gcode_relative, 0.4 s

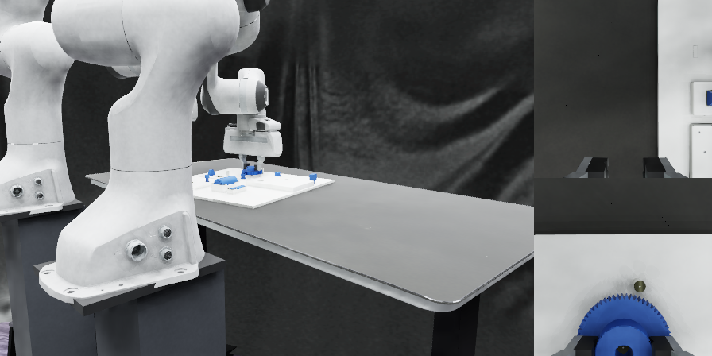R 578 174 35, 0 0 -100, 17 -99 0, 32. L 401 342 139, 0 0 -100, 17 -99 0, 22. Camera -312 -802 235, 69 70 -18, 72 -70 0

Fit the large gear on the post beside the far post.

T1 G91 G1 X0.0 Y0.2 Z-2.4 A0.0 B0.0 C0.0 S0.0
T2 G91 G1 X0.0 Y0.0 Z0.0 A0.0 B0.0 C0.0 S23.8
